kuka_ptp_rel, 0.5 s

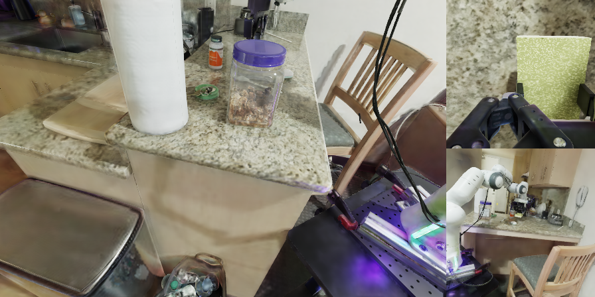R joints 2 36 9 -71 -4 106 -21, 721 100 74, -2 0 -100, -50 86 1, 58. Camera 28 613 311, 64 -39 -66, -47 -88 6

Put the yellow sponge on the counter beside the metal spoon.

PTP_REL {A1 0.02, A2 0.68, A3 -0.08, A4 -2.85, A5 -0.48, A6 3.70, A7 0.26}
GRIP(17.8)
